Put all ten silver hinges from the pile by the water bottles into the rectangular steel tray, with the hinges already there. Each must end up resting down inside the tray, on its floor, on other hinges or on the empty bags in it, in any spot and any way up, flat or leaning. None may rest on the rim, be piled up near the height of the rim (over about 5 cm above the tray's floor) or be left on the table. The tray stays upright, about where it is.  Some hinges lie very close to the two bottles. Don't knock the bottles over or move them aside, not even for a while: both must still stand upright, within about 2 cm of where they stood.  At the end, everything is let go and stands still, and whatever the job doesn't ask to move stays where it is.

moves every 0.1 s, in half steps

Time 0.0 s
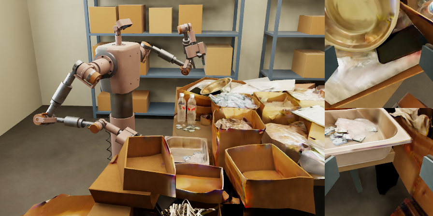C520 R485689614588538470468498405078e338661651 L573613795527596493413521455078e554617831

R520490524501492498500e510510487
R567468585501472498500e539532456
R605440662499446495500e575552419
R599426715493426496500e597554395
R560432721487420499500e605542388
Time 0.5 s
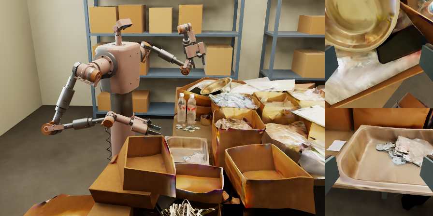C520 R502679645593536502503498400078e351670638 L573613795527596493413521455078e554617831

R521452686482430499500e593526400
R500478615487454499500e562510432
R498494541493482500500e527504472
hold
R501504494
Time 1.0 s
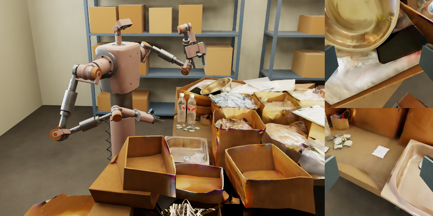C520 R504672672588536532537490408078e366673624 L573613795527596493413521455078e554617831

R501504494
R501502494
R500502496
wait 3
R507504504e508504502
R523514516504498505500e533516508
R543526533507494511500e565528512
R563532555510490515500e601536519
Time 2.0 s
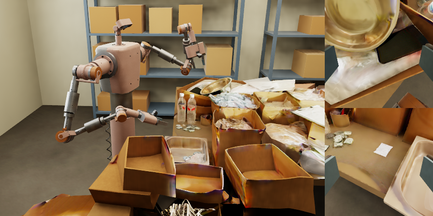C520 R508676674586540533539492408078e372676624 L573613795527596493413521455078e554617831

R577530577510486518500e628536524
R585526599509480520500e654530528
R589516619505474522500e676516530
R583506630500472523500e688498533
R572492635492468521500e695476534
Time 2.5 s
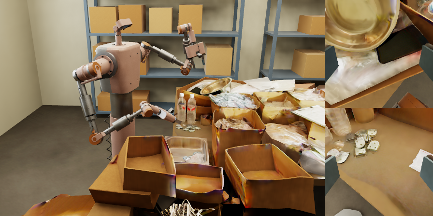C520 R529683700568553550555507417078e412682632 L573613795527596493413521455078e554617831

R558486629485466521500e689456535
R546480610477470519500e677438535
R534480591474474517500e656428536
R523482570471476513500e631424535
R515484549472482511500e602430532
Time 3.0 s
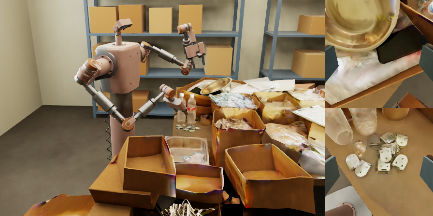C520 R539680727542576550575503433078e455666641 L573613795527596493413521455078e554617831

R511486532479490508500e573444526
R508488517486494503500e543466514
R503494507495496501500e516486505
hold
hold
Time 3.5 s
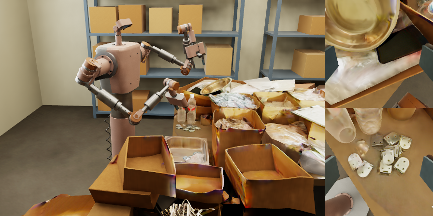C520 R540678731537581546577500437078e465659645 L573613795527596493413521455078e554617831

hold
hold
R493524519496488502465
R489546538491476504465
R492534528493484503485
R491534530492484505500
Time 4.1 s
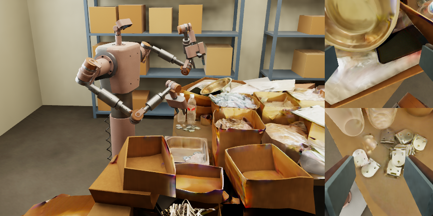C520 R539685736530584545585499447045e466657648 L573613795527596493413521455078e554617831

R488546542491474506500
R493536531493482503500e518484513
R493530526495486504500e516484512
R492532528493482503500
R493532524493486503500
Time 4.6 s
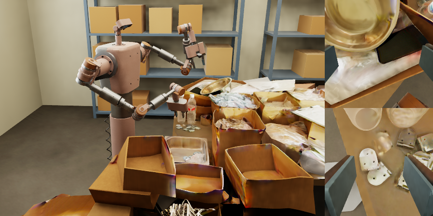C520 R537694743520587545592499462044e470654652 L573613795527596493413521455078e554617831

R492524521495488504500
R496518518496490502500
R498516515496492502500
R497514512497494501500
R497512510497496501500
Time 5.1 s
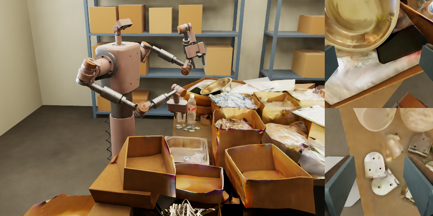C520 R536698747514589543595499470044e471652657 L573613795527596493413521455078e554617831

R497510510499494502500
R497510510499494502500
R497510510497496501500e496502521
R498506508e495504520
R500502504
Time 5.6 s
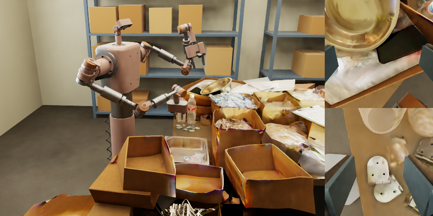C520 R535701750512590542597499474044e471652661 L573613795527596493413521455078e554617831

hold
hold
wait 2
R500520504
R499540509
R498548508
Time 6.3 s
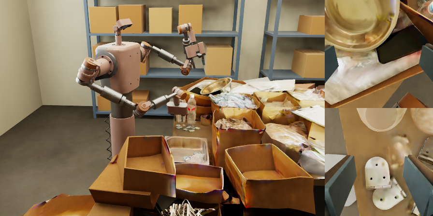C520 R535706751512590542597499474044e470653661 L573613795527596493413521455078e554617831

R497548505
R499542502
R498536499
R498522499
R497514501
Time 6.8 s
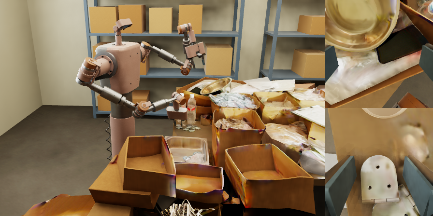C520 R535714751512590542597499474044e470654661 L573613795527596493413521455078e554617831

R500506500502498501460
R502502501502500501460
R500504500500500500470
R498502499500500500470
R499502497500500500470
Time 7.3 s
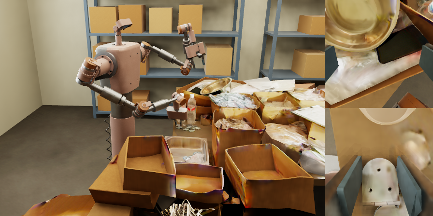C520 R535714753511589544597500475031e470654661 L573613795527596493413521455078e554617831

R500474496
R499442495
R505424477e507494488
R508416460e508494479
R510416450
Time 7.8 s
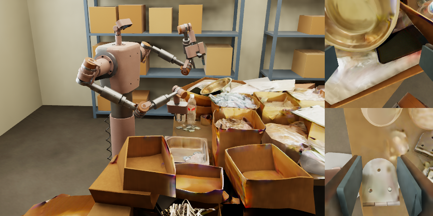C520 R535701747511590543597500475031e471652658 L573613795527596493413521455078e554617831

R509424442
R507454465
R505486489
hold
hold
R507500476499504502490e500500488
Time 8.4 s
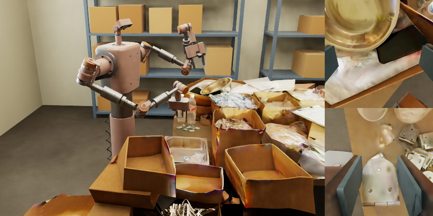C520 R536692739511590543597500475031e473650649 L573613795527596493413521455078e554617831

R527502413496514502490e498500454
R548504333492526505490e490502409
R555500267490536505490e481498376
R549490226490542505490e468494356
R530478219490542505490e456488356
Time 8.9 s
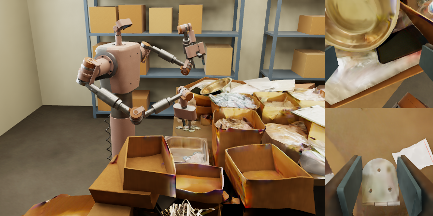C520 R546692695516593533588502453031e469650628 L573613795527596493413521455078e554617831

R510472241491538504490e451484372
R496472291492532502490e455484398
R493480369495520501490e468488436
R497490447498508499490e487494476
R499496490
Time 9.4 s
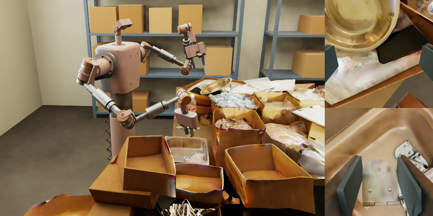C520 R546687651521595523575500433031e460647606 L573613795527596493413521455078e554617831

hold
hold
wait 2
R502522501
R500544500
R498554499
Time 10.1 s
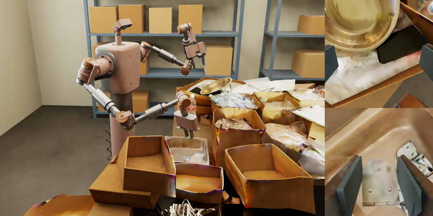C520 R546691651521595524575500434031e459649607 L573613795527596493413521455078e554617831

R498556499e485528521
R500554500e485530524
R499554502
R499554502
R498552499
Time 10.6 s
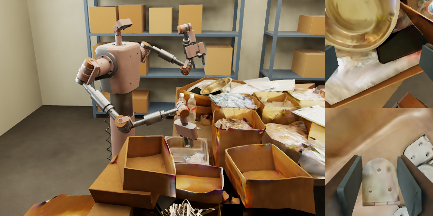C520 R547705651521595524575500433031e455655610 L573613795527596493413521455078e554617831

R497546501
R499536502
R500518500500500500514
R500506500499500502512
R500502500500500500506
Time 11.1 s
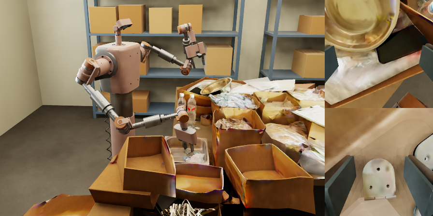C520 R546712651521595523574500433044e454657612 L573613795527596493413521455078e554617831

hold
hold
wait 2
R500472500
R500444500
R503422499e521484501
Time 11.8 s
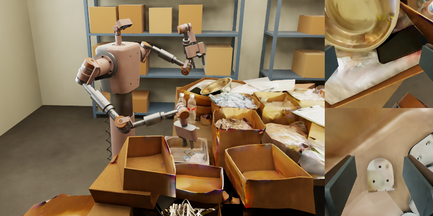C520 R546705651520595523575500434043e455655611 L573613795527596493413521455078e554617831

R503410499e524480503
R500408512
R498412529
R497420543
R496424553
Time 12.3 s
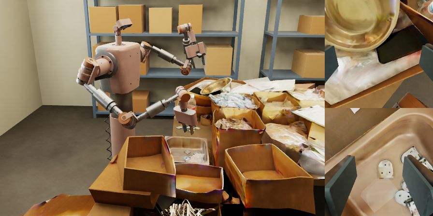C520 R545685656520595523574500433043e462650612 L573613795527596493413521455078e554617831

R498456534e522494530
R503486511e509504520
R501500503
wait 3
R500504507e502500504
R502514527499504502500e507502516
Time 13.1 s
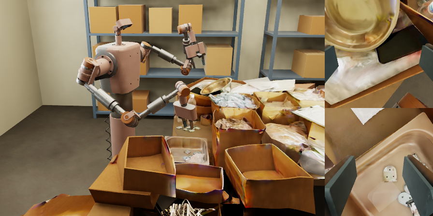C520 R545679662521595523574500433043e465649617 L573613795527596493413521455078e554617831

R503524553498512503500e512504531
R502536581498516503500e515508544
R502544604496516502500e517510557
R498546623496518502500e520510568
R492546636497520501500e517510576
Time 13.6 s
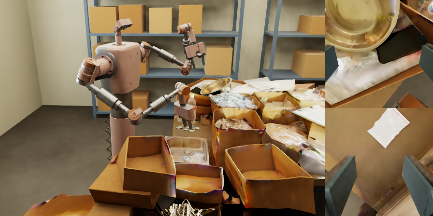C520 R546689686522596517560501420043e468651630 L573613795527596493413521455078e554617831

R487546644498520496500e513510578
R481542647499520495500e510508581
R475534649500520493500e508506582
R473528640502518492500e506502579
R471522632503514490500e501502571
